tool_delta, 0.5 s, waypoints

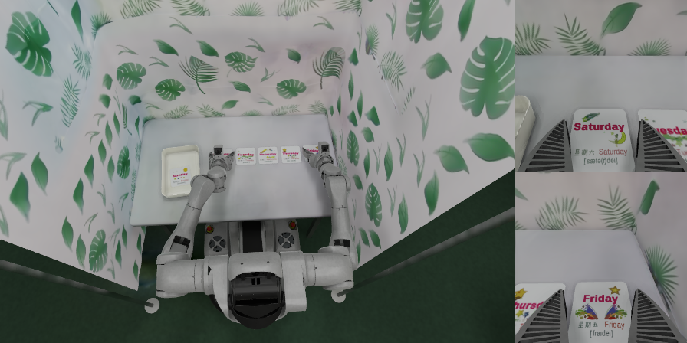R 293 1312 819, -4 63 78, 100 0 5, 102. L -168 1309 790, -4 66 75, 100 0 5, 102. Camera 1351, 0 88 47, 100 -1 0

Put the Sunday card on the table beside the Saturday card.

R530381492500505511472 L477392426507508495506
